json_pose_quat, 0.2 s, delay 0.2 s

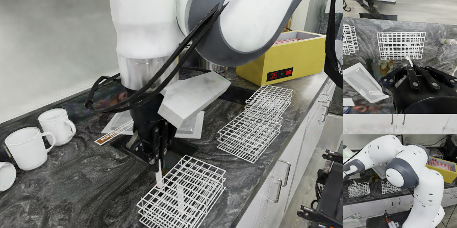R 389 473 114, 2 1 -100, -18 98 0, 12. Camera 105 671 414, 66 -57 -49, -68 -73 -7
{"arm": {"position": [0.389, 0.473, 0.114], "rotation": [0.012, -0.092, 0.996, 0.003], "gripper": 0.012}}

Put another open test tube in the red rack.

{"arm": {"position": [0.385, 0.466, 0.189], "rotation": [-0.001, -0.097, 0.995, 0.000], "gripper": 0.000}}
